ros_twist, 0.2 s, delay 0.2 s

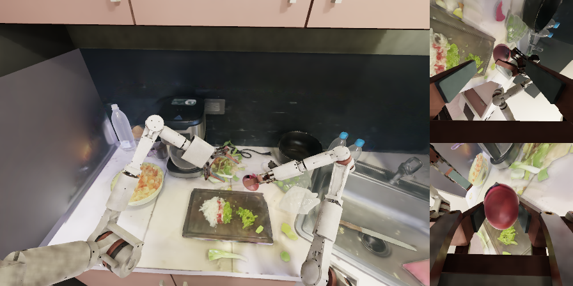R 563 -133 269, 8 80 -59, 50 -55 -67, 46. L 570 -57 329, -8 -81 -59, 36 -57 74, 78. Base. Camera 112 1 843, 77 0 -64, 1 -100 0

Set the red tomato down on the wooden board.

right_twist: {linear: {x: 0.013, y: 0.172, z: 0.136}, angular: {x: 0.05, y: -0.03, z: 0.01}}
right_gripper: {position: 0.044}
left_twist: {linear: {x: 0.000, y: 0.000, z: 0.000}, angular: {x: 0.00, y: 0.00, z: 0.00}}
left_gripper: {position: 0.078}
cmd_vel: {linear: {x: 0.000, y: 0.000}, angular: {z: 0.00}}
